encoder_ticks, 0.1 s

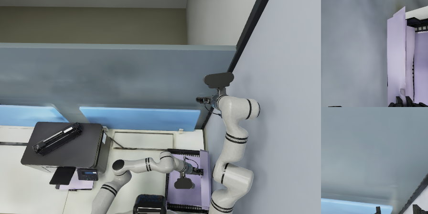R joints 123 57 -85 0 -144 -99 169, 520 -229 601, 61 8 -79, 15 -99 2, 62. L joints -89 -118 -60 -64 -74 59 -74, 264 -257 203, -2 -61 -79, 3 79 -61, 9. Camera 75 -43 1294, 49 2 -87, 3 -100 -1
3447,2691,1083,2043,408,920,3973,62,1039,709,1367,1322,1207,2723,1212,9

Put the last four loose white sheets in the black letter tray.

3447,2691,1083,2043,408,920,3973,62,1050,729,1396,1298,1212,2754,1189,0
